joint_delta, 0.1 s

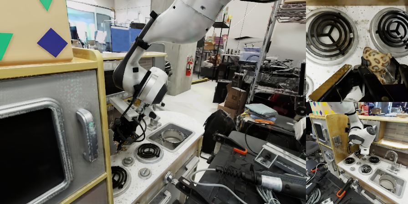R joints 0 58 3 -92 62 151 38, 684 91 146, 21 49 -85, 98 -9 20, 39. Camera 237 398 543, 61 -71 -36, -75 -66 5

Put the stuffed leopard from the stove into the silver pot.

R477440473430479468501462
